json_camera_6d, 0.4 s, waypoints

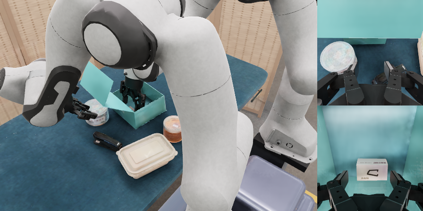R -118 4 1161, -16 82 56, 66 51 -55, 72. L -251 22 989, 51 27 82, 65 50 -57, 47. Camera 820, 0 -75 -66
{"right": {"position": [-0.118, 0.004, 1.161], "rotation": [0.731, -0.278, 0.623, 0.662, 0.508, -0.551], "gripper": 0.072}, "left": {"position": [-0.251, 0.022, 0.989], "rotation": [0.558, -0.826, -0.079, 0.654, 0.496, -0.572], "gripper": 0.047}}

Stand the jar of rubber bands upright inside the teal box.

{"right": {"position": [-0.091, -0.070, 1.094], "rotation": [0.733, -0.279, 0.620, 0.664, 0.489, -0.565], "gripper": 0.072}, "left": {"position": [-0.251, 0.022, 0.989], "rotation": [0.558, -0.826, -0.078, 0.654, 0.496, -0.572], "gripper": 0.047}}
